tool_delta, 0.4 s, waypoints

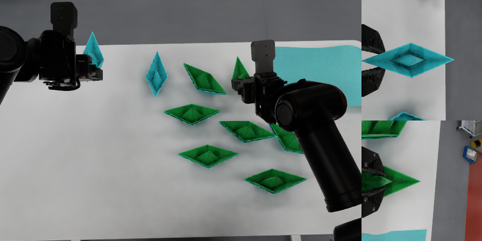R 180 816 502, -9 74 66, 99 0 13, 21. L -246 731 461, -1 91 41, 100 0 2, 22. Camera 857, 0 91 42, 100 0 0

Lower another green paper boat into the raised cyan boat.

R500500500501500499492 L481515492490500523496
